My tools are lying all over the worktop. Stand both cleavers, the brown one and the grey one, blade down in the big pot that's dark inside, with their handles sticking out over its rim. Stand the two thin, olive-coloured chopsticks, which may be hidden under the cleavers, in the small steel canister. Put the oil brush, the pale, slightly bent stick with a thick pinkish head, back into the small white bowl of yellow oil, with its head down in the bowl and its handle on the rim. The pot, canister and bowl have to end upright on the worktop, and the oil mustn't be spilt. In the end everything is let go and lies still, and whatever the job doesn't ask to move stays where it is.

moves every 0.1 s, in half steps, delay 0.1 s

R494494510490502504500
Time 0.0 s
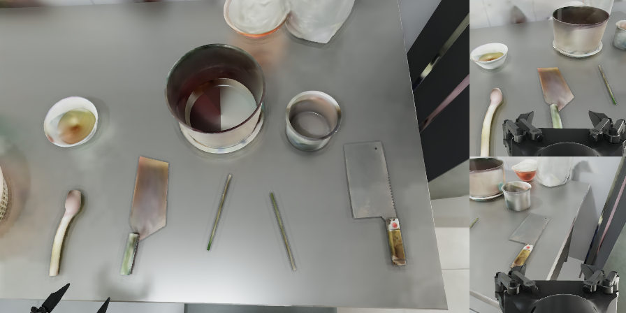C570 R611678246471560575593500536090e579656121 L417679246524560576596497472090e414634104

R489486519482504507500
R484474533476500507494e669340440
R480474537472502509494e741216429
R469498529455502512490e761150482
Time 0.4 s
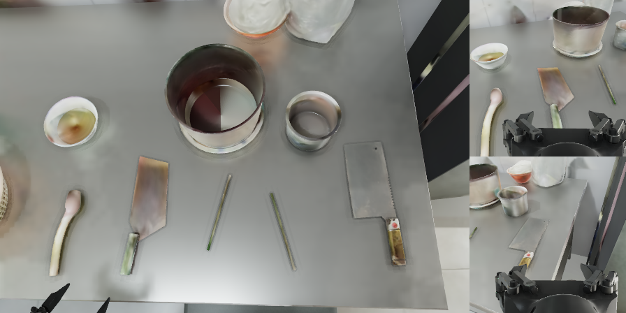C570 R611671252471562572595507532085e594640119 L417679246524560576596497472090e414634104

R454510534445502515493e741138567
R436522549441506515485e703176639
R421536562441508515489e661232689
R420542550453504512493e606320673
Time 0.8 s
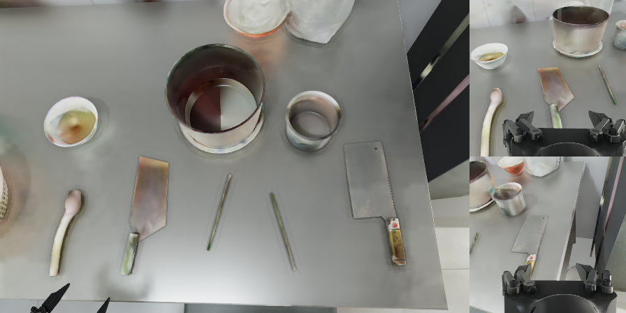C570 R606668261469577556595523521069e625596127 L417679246524560576596497472090e414634104

R418560544468504508486e565410643
R430562539484504499487
R442550537492506498492
R446548535504506496500
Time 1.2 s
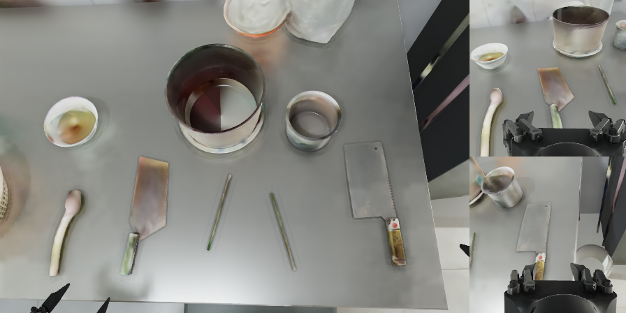C570 R596678269472582550596525513056e635583146 L417679246524560576596497472090e414634104

R449556528514508491500
R449562514512506491500
R452568508516504491500
R456570510522506489500
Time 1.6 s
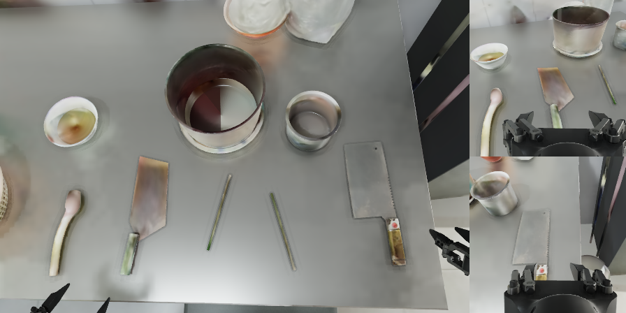C570 R589689277484575565599515508056e638586158 L417679246524560576596497472090e414634104

R462564496514504491500
R460560494512502493500
R470554503518504491500
R468556496514502491500
